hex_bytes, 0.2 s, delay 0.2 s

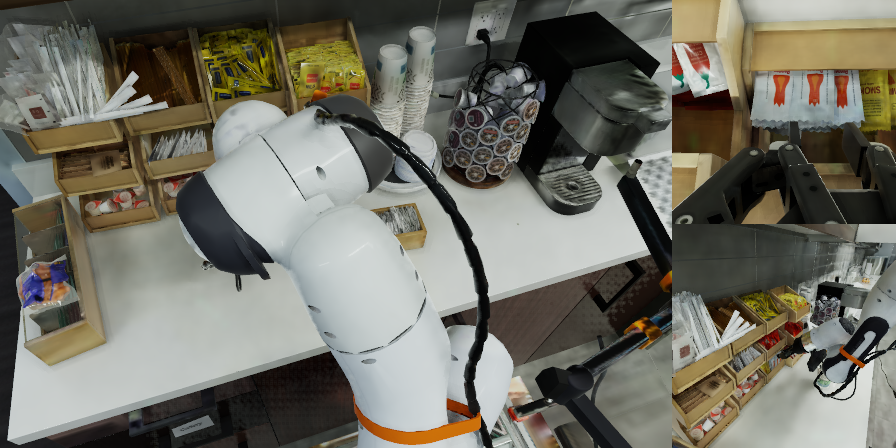R -152 786 768, -15 67 73, -98 0 -20, 36. Camera 904, 0 79 61, 100 -1 0

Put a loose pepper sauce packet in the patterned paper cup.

80080080080080080096F
